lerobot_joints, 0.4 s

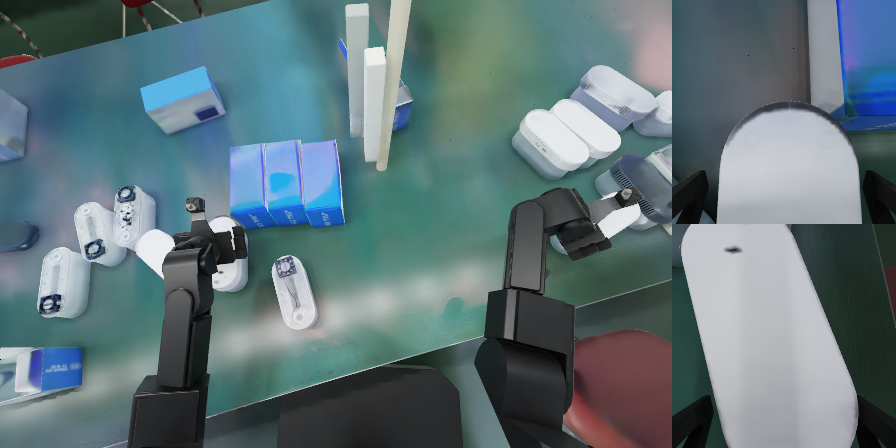R joints -38 1 -14 -54 26 -63 66, 504 -417 80, 7 -65 -76, -96 -24 12, 81. L joints 12 -22 -1 92 20 10 -69, 475 346 81, 57 8 -82, 14 -99 0, 91. Camera 267 41 763, 33 7 -94, 4 -100 -6
{"right_j1.pos": -38.2, "right_j2.pos": 0.5, "right_j3.pos": -13.9, "right_j4.pos": -53.6, "right_j5.pos": 26.0, "right_j6.pos": -63.2, "right_j7.pos": 66.3, "right_grip.pos": 81, "left_j1.pos": 12.1, "left_j2.pos": -22.1, "left_j3.pos": -1.2, "left_j4.pos": 92.2, "left_j5.pos": 20.3, "left_j6.pos": 9.8, "left_j7.pos": -68.7, "left_grip.pos": 91}

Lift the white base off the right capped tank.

{"right_j1.pos": -38.2, "right_j2.pos": 0.5, "right_j3.pos": -13.9, "right_j4.pos": -53.6, "right_j5.pos": 26.0, "right_j6.pos": -63.2, "right_j7.pos": 66.3, "right_grip.pos": 100, "left_j1.pos": 12.1, "left_j2.pos": -22.0, "left_j3.pos": -1.2, "left_j4.pos": 92.1, "left_j5.pos": 20.3, "left_j6.pos": 9.7, "left_j7.pos": -68.7, "left_grip.pos": 49}
